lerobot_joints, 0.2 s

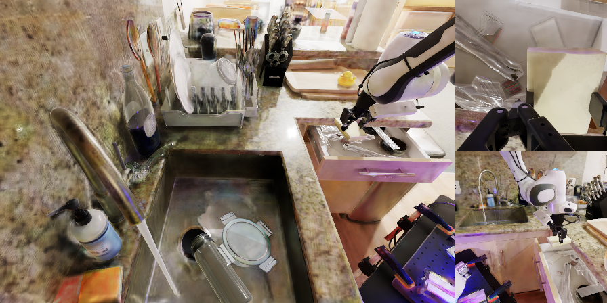R joints 6 16 -22 -137 10 160 2, 516 -166 173, 13 -8 -99, 45 89 -1, 60. Camera 247 611 669, 59 -43 -68, -58 -82 2
{"j1.pos": 6.5, "j2.pos": 15.5, "j3.pos": -22.3, "j4.pos": -136.9, "j5.pos": 9.7, "j6.pos": 159.6, "j7.pos": 2.2, "grip.pos": 68}

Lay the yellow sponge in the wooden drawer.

{"j1.pos": 5.0, "j2.pos": 20.3, "j3.pos": -19.9, "j4.pos": -139.8, "j5.pos": 15.1, "j6.pos": 167.8, "j7.pos": 6.6, "grip.pos": 21}
